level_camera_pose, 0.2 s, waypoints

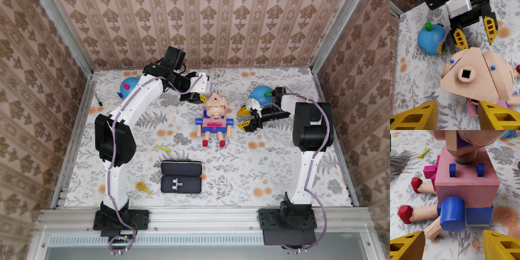R 167 879 542, -93 37 2, 3 0 100, 51. L 19 732 570, 76 64 11, -16 35 -92, 33. Camera 958, -2 87 49, 100 3 0
R542720386407537502503500600051 L505683392576564511484535408033

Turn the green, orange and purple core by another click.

R542720386407537502503500600050 L506684388580560492478516404034
